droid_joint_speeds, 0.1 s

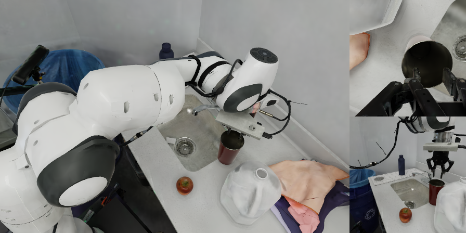R joints -19 11 5 -104 -2 116 -28, 594 -155 185, 0 1 -100, -25 97 0, 38. Camera 119 -313 874, 44 42 -79, 69 -72 0

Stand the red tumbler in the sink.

[0.01, 0.13, -0.01, -0.16, -0.01, 0.29, 0.01, 0.56]
